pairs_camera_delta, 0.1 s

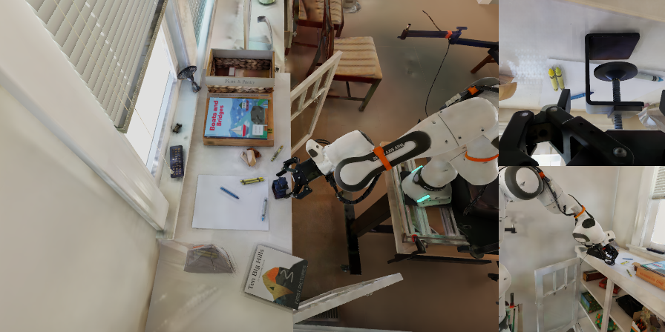R 118 77 1048, -73 48 48, 25 85 -47, 88. Camera 1024, 1 -46 -89

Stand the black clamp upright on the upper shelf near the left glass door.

position x=+0 y=-2 z=+5 rotation rx=+1.1 ry=-2.6 rz=+1.4 grip=-1
